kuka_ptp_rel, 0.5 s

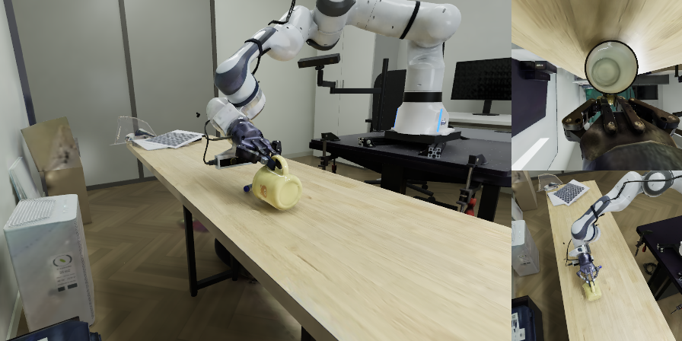R joints -49 71 35 -82 31 111 -133, 626 -16 104, 6 94 -33, -100 7 1, 17. Camera 1060 501 266, -57 -78 -26, -81 59 0

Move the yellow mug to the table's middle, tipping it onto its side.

PTP_REL {A1 -0.01, A2 0.05, A3 0.02, A4 0.05, A5 -0.02, A6 -0.10, A7 0.06}
GRIP(30.0)
